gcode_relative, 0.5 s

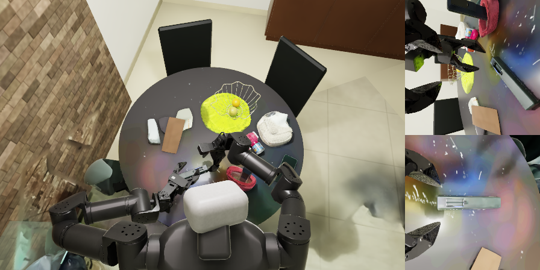R 451 4 70, -14 39 -91, 94 34 0, 75. L 381 75 228, 75 -44 -50, 51 86 1, 61. Camera -19 25 1364, 45 0 -89, -1 -100 0

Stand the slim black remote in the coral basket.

T1 G91 G1 X-2.6 Y4.4 Z-11.2 A-0.1 B0.0 C0.1 S74.6
T2 G91 G1 X0.3 Y2.7 Z0.5 A0.0 B0.0 C0.0 S61.8
